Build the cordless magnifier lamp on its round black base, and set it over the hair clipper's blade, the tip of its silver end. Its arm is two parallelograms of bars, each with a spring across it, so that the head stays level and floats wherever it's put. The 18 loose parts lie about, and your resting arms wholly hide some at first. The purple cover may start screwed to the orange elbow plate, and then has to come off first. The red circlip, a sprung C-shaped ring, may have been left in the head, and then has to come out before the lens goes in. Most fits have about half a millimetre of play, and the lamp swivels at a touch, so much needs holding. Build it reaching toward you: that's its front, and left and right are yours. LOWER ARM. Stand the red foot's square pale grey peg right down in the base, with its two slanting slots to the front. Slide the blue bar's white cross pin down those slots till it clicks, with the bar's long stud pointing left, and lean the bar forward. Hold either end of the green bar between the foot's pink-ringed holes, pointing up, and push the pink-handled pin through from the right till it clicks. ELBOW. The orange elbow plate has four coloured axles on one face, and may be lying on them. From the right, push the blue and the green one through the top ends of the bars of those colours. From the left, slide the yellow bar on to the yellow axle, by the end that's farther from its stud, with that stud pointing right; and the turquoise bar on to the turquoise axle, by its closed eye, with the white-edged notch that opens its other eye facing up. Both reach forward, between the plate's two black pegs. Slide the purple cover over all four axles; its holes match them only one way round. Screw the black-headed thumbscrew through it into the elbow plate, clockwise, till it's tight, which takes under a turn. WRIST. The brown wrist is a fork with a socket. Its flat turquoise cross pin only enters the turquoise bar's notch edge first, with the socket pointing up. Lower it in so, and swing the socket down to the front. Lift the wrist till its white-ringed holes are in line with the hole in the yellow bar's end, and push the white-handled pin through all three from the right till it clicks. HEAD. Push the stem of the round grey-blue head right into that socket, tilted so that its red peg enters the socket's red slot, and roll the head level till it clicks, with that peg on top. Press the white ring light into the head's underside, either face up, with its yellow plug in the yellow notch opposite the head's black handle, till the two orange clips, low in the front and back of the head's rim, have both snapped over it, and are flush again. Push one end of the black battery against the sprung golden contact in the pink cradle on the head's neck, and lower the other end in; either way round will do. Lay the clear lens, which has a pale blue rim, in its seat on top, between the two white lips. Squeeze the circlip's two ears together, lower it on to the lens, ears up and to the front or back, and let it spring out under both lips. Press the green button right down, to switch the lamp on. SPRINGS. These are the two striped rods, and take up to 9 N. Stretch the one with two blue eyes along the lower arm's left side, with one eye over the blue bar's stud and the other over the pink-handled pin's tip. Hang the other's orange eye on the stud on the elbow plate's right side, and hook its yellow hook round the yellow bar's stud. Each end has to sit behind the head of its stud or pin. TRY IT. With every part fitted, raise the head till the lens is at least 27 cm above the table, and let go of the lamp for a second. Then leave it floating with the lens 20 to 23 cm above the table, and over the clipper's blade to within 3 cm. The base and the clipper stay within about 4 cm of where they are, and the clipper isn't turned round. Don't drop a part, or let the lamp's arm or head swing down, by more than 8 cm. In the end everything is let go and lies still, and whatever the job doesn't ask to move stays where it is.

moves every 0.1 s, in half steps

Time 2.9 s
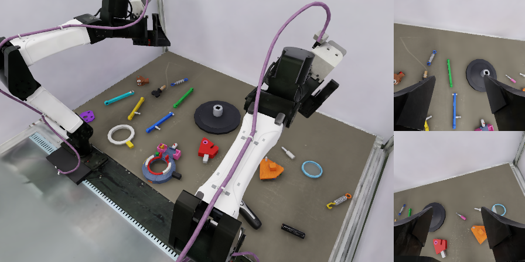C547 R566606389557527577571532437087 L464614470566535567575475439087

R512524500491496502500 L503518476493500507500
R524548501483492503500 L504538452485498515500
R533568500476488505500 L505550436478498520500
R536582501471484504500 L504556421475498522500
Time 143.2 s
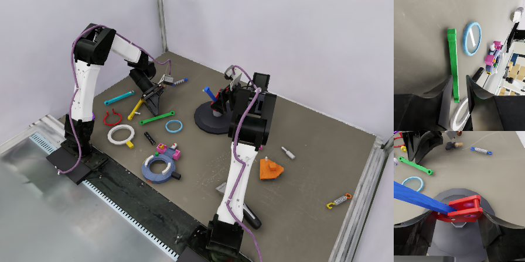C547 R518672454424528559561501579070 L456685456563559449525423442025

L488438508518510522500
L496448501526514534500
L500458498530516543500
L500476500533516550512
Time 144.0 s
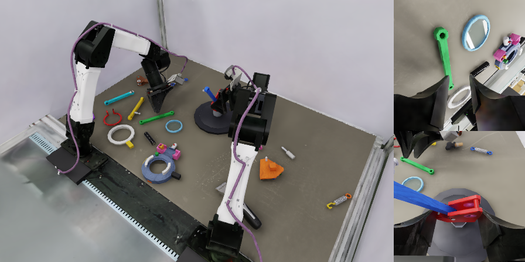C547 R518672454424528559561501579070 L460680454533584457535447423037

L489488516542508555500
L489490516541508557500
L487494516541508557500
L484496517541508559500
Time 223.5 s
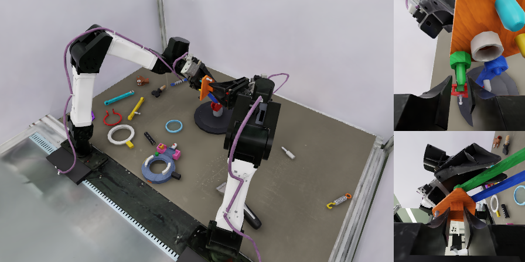C547 R510640433433501574500600498021 L514649446586516451451558434026

R504498503
R504498503
R504498503
R504498503
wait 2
L483498511
L469494522
L471494521500498500500
L464496517502498502500
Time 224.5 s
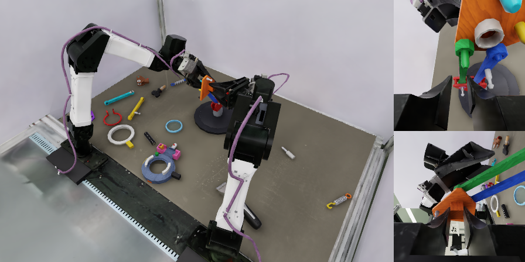C547 R511640433433501574500600499021 L510648450587517454453558433027

L467498510503498505500
L470502506503500507500
L480510496504496511505
L489520485505494515505
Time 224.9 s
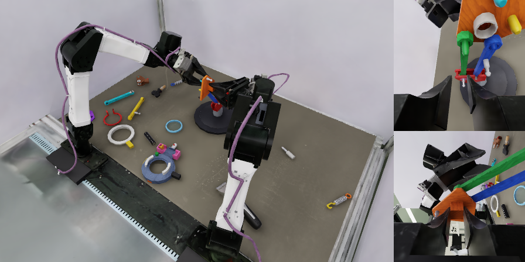C547 R511640433433501574500600499021 L506646452588520457454559434029

L495526485507490518500
L500526482508490520500
L504526482509490518500
L503526486507488518500
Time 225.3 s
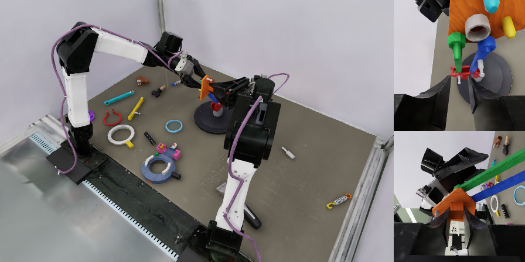C547 R511640433433501574500600499021 L506648450588528462453558434031

L504524489507488516500
L504522489507488516500
L507522487507490516500
L506522489507490516500
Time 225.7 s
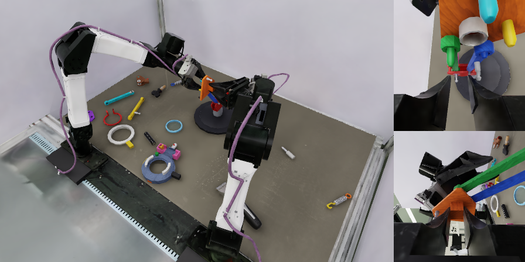C547 R511640433433501574500600499021 L507650448588536468453557433031

L506518491504494511500
L504512493503496507500
L504508489
L505506487
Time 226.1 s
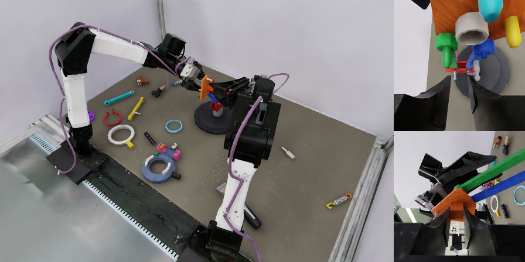C547 R511639433433501574500600499021 L506651449588539472453557432031

L507504487
L507502487
L505502487
L505502487
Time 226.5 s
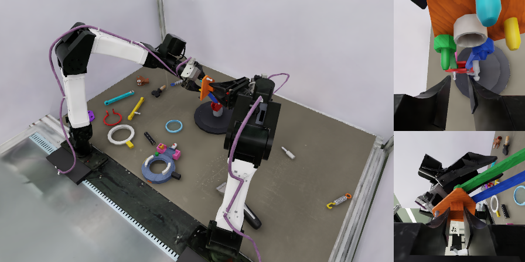C547 R511639433433501574500600499021 L507651448587540472453557433031

L504502491
L503500495
L503500495
L503500495
L503500496
L501502496
L501500496
L501500496
L501500496
L501500496
L503500496
L506500493
L510500490500498498500
L515502487
L518502483501498496500
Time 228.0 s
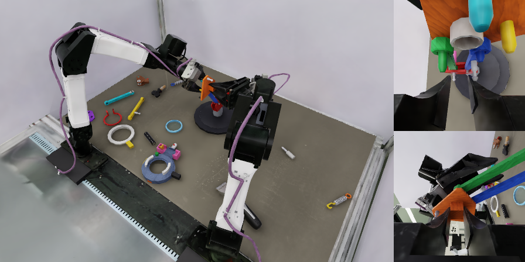C547 R511639433433501574500600499021 L507652447587540473453557433031

L520502480
R496500501 L523502476501498494500
R492500500 L526496473499500494500
R488500500500498500490 L527490467500504492500
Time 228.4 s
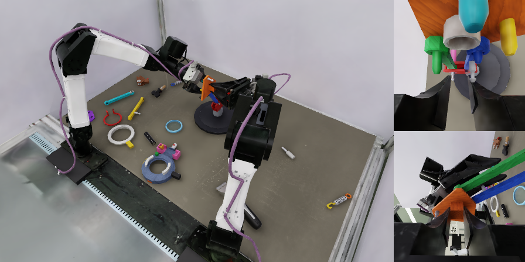C547 R511639433433501574500600499021 L508653447588541475454557432031

R486500499 L528484463498508489500
R482500498500496500490 L531482457498510487500
R480500498500494500490 L534478454498514487500
R478500498500494500490 L534478452498514487500
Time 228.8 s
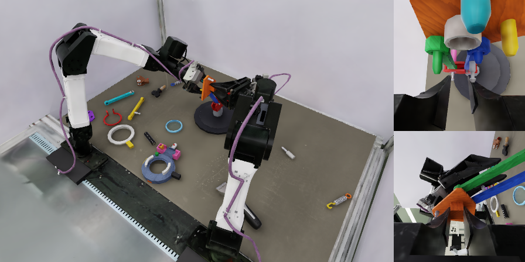C547 R512639433433501574500600499021 L508653447588541476454557432031

R478500498500494500490 L532478453498514487500
R480500498500494500490 L532478453500514488500
R480500498500494500490 L532478453500514488500
R480500498500494500490 L532478453498514487500
R478500498500494500490 L532478453498514487500
R480500498500494500490 L534478454500514488500
R480500498500494500490 L532478453500514488500
R478500498500494500490 L532478453498514487500
R480500498500494500490 L532480453498514487500
R480500498500494500490 L532478453500514488500
R480500498500494500490 L532478453500514488500
R480500498500494500490 L532478453498514487500
R478500498500494500490 L532478453498514487500
R480500498500494500490 L532480453498514487500
R480500498500494500490 L532478453500514488500
R480500498500494500490 L532478453498514487500
R480500498500494500490 L532478453498514487500
R500500500500500500490 L500500500500500500500
hold
hold
L503498496
L502498498
L500500500
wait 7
R500500500
hold
hold
hold
hold
hold
hold
L487500512
L478500520500498500500
L475500522
L469500531
R504500499 L465496540504492501500
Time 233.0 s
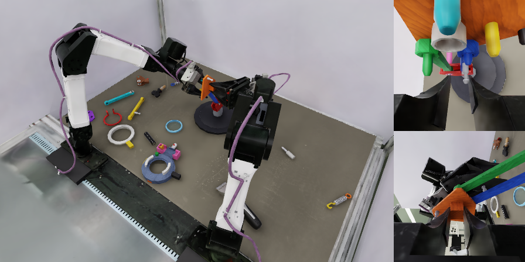C547 R511639433433501574500600499021 L507654446587540470452556433031

R504500499 L464494546504490503500
R504500499 L462494547505488503500
R504500499 L465492544505488503500
R504500499 L465494540505490503500
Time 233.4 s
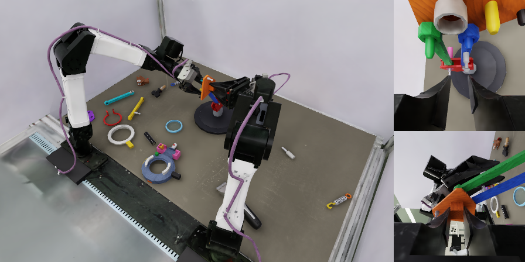C547 R511639433433501574500600499021 L504653448587539470452557433031

R504500499 L465496540505490503500
L467498540503488505500
L470498537503488505500
L475498532503488505500
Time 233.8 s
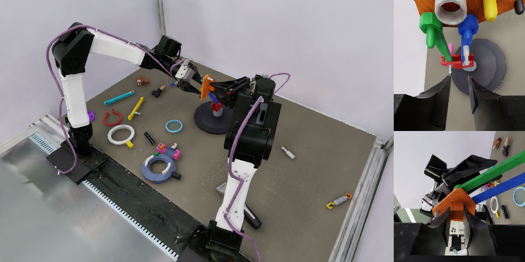C547 R511639433433500575500600499021 L502653449587539470452557433031

L478498530503488505500
L480498531503488505500
L480498531503488505500
L482498529505488505500
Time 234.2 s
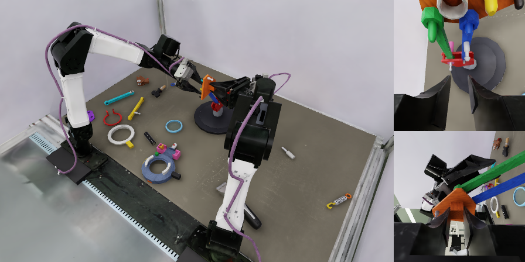C547 R511639433433500575500600499021 L501653451587539471453557432031

L487500522505490503500
L493504513504492503500
L498508510502494502500
L501506506
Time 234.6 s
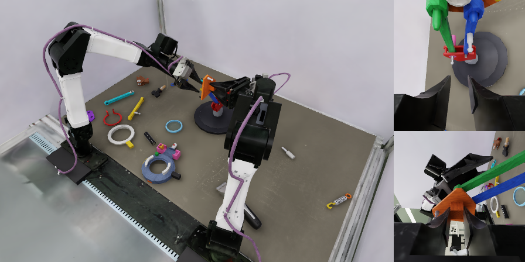C547 R511639433433501574500600499021 L499653453588541475454557432031

L503502505
hold
hold
hold
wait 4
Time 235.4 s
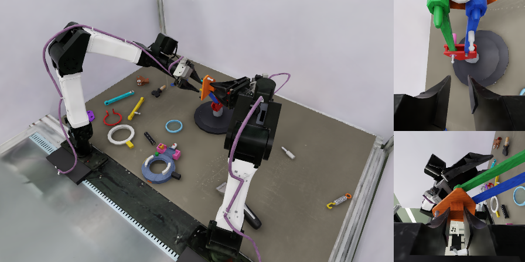C547 R511639433433501574500600499021 L499653453588541476455557432031

R498500502500506500490
R495500503500510500490
R497502504500510500490
R500502502500510500490
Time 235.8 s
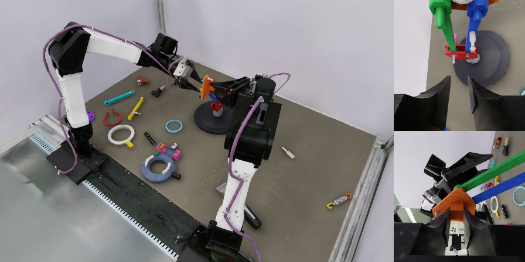C547 R511639433433501574500600499021 L499653453588541476455558432031

R498502502500508500490
R498502502500508500490
R498502502500508500490
R498502500500508500490
R498502498498506500490
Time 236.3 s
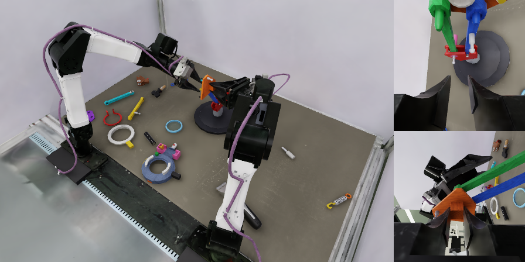C547 R511640433435500576500600499021 L499653453588541476455558432031

hold
hold
hold
R498504498
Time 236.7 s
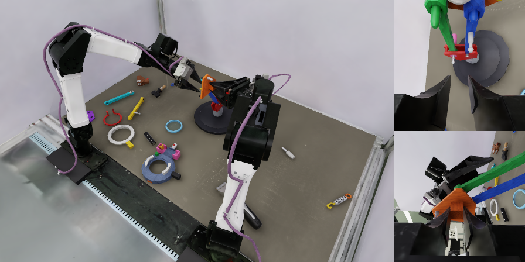C547 R511639434436500577501600500021 L499653453588541476455557431031

R498504498
R498504498
R498504498
hold
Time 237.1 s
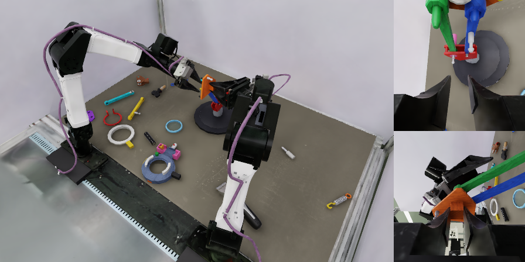C547 R511639433436501577500600499021 L499653453588541476455557431031

L483506503493488503500
L465512509487472503500
L449518512482460507500
L437510518482452507500
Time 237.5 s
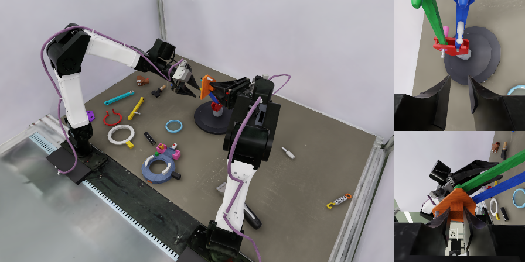C547 R511639433436501577500600499021 L495658452588543480459549423031

L441490529487446503500
L443486531487444502500
L443496529487444503500
L441504529485442505500
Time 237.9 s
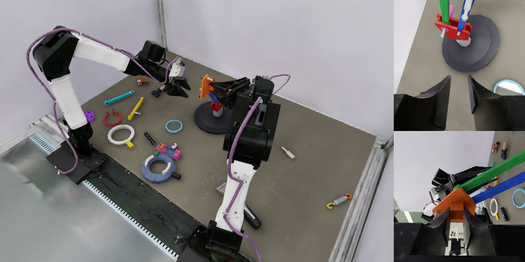C547 R511639433436501577500600499021 L487659453589545496476540412031

L439506530484442507500
L436506532485442505500
L436504532485442505500
L435508530485442505500
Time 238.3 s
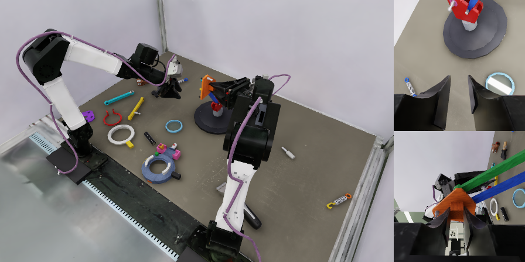C547 R511639433436501577500600499021 L479662456585550514499529404031

L435508528484442507500
L433512527484442507500
L429514526484440509500
L423520525482440511500
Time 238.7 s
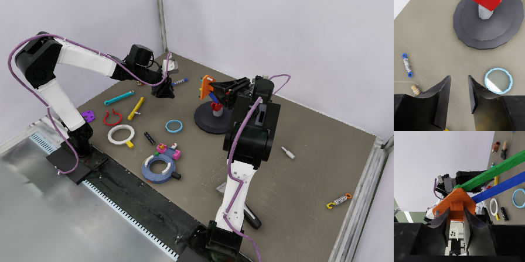C547 R511639433436501577500600499021 L473663458580554528519522404031

L420524523481440512500
L418524520481440512500
L419526518479440512500
L419526516479442512500
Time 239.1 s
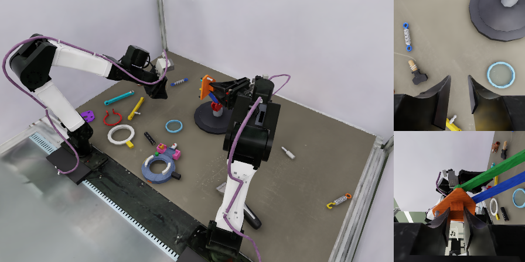C547 R511639433436501577500600499021 L465665461569560540541514410031

L417526516479442512500
L418528514481442514500
L416528512481442514500
L416528510481442514500
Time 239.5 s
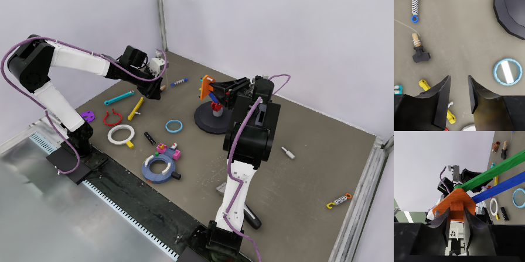C547 R511639433436501577500600499021 L457669463555568548561506421031

L416526512481442514500
L416522512481442512500
L416520512483444513500
L418518512483444513500
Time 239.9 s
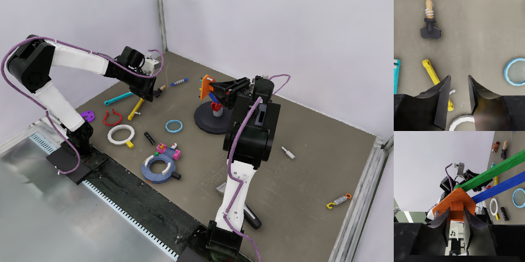C547 R511639433436501577500600499021 L448673464540576551578501438031

L424516511485448513500
L433512511487452514500
L442508513489460512500
L459504512494470511500
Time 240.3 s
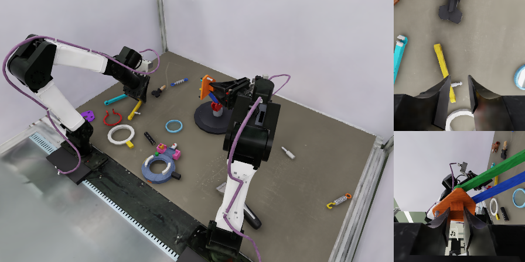C547 R511639433436501577500600499021 L441675466527581551589499454031

L463502511496474511500
L465500509496478511500
L465500511498478512500
L463498511498478512500
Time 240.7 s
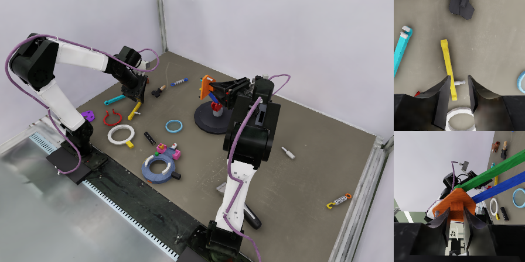C547 R511639433436501577500600499021 L438676466522584550593498462031

L463500511498478512500
L463500509498478512500
L470498508500484510500
L474496507502488511500
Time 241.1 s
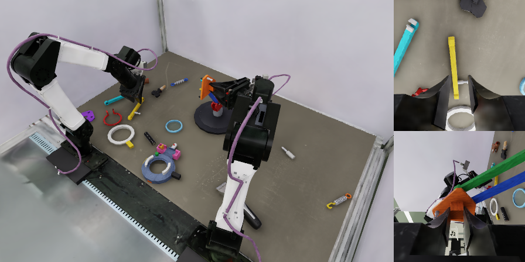C547 R511639433436501577500600499021 L436677467517586549595498469031

L480494508502492509500
L480494508504492509500
L482492509504494509500
L482492507504494509500
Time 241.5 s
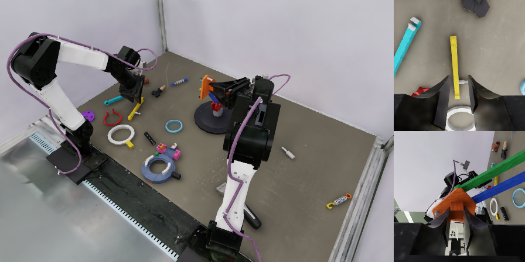C547 R511639433436501577500600499021 L435677467516586549595499470031

L484492507502496509500
L489494506503496507500
L493496503
hold
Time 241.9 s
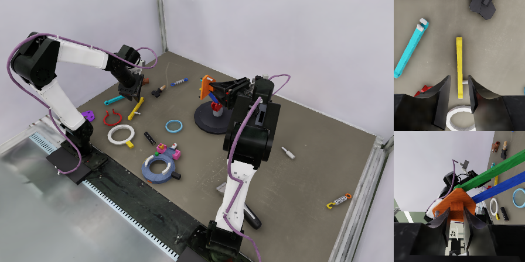C547 R511639433436501577500600499021 L433676468512586550596503472031

hold
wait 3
L504518503
L505532505498502498500
L507544507
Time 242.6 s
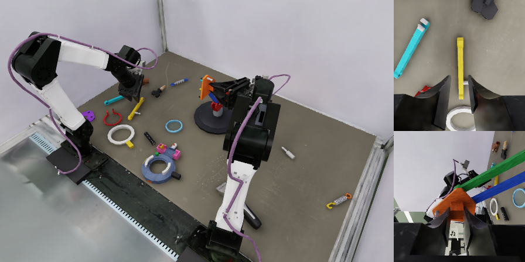C547 R511639433436501577500600499021 L433678469511586550596504472031

L507548506
L506538501
L508530502
L507526504
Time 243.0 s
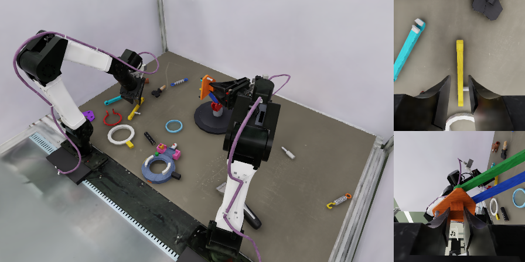C547 R511639433436501577500600499021 L434682469511586550596504473031

L506532501
L503530496
L503530496
L502528498
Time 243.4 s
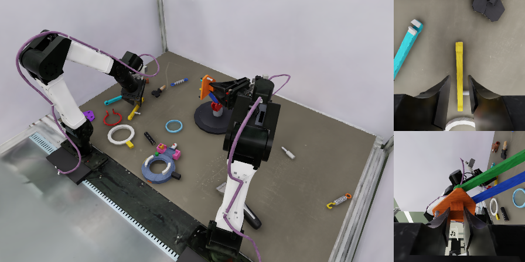C547 R511639433436501577500600499021 L434684470511586550596504473031

L504528499
L503526496
L503520495
L501516494
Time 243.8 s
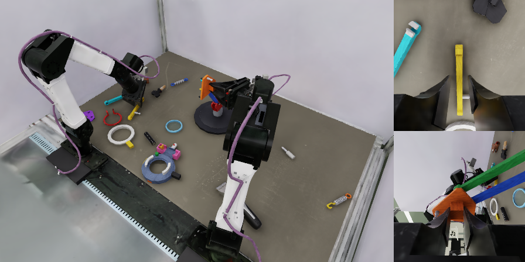C547 R511639433436501577500600499021 L434686471511585551596504473031

L502516492
L500516492
L500514492
L503508496
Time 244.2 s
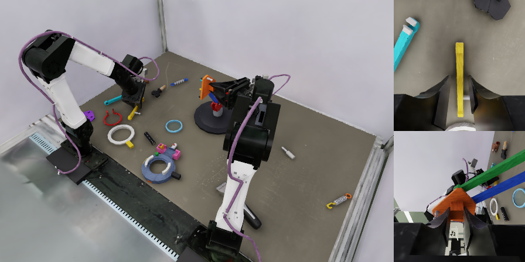C547 R511639433436501577500600499021 L434687470511586550596503473031

L504502499
hold
hold
hold
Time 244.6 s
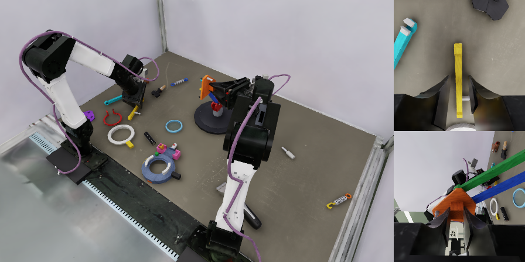C547 R511639433436501577500600499021 L434687470512586550596502472031

hold
L498500500500500500469
L498500500500500500469
L498500500498500500480
